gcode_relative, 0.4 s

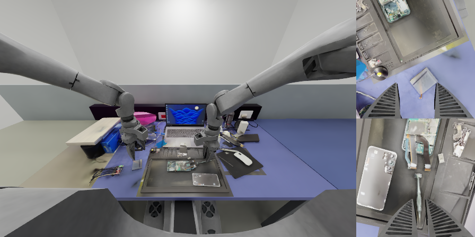R 178 -150 38, 0 0 -100, 96 27 0, 21. L 176 266 91, 0 0 -100, -91 42 0, 74. Base. Camera -237 26 573, 86 0 -51, 0 -100 0

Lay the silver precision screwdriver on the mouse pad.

T1 G91 G1 X-2.8 Y1.6 Z-15.6 A0.0 B0.2 C-0.1 S22.3
T2 G91 G1 X0.0 Y0.0 Z0.0 A0.0 B0.0 C0.0 S74.7
